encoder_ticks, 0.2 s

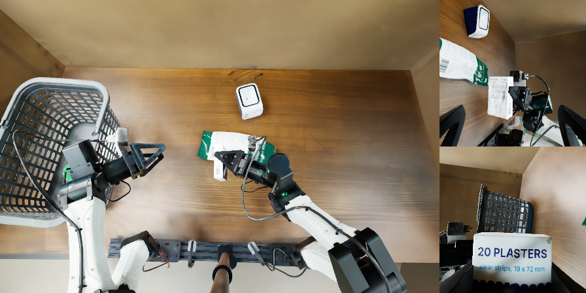R joints 28 80 26 41 -35 72, 280 15 194, 42 89 -17, 10 -23 -97, 66. L joints 24 62 51 -47 72 -21, 262 188 282, 53 -81 -24, -6 -33 94, 89. Camera 55 7 898, 35 2 -94, 3 -100 -1
2371,2954,2343,2519,1646,2869,66,2316,2753,2627,1513,2870,1811,89

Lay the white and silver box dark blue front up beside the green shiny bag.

2344,2871,2334,2376,1629,2768,59,2378,2836,2784,1364,2841,2013,89
